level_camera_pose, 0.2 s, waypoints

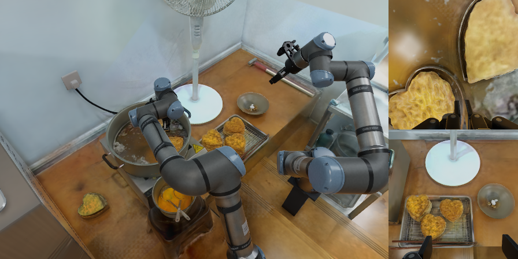R 386 842 997, -32 87 37, 72 -3 69, 87. L -138 1099 893, 0 100 0, 8 0 100, 10. Camera 1390, 0 78 63, 100 0 0
R596710499468587537572497569087 L466775473500600500508500600010

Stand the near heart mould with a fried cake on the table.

L472777475500600500507500600011
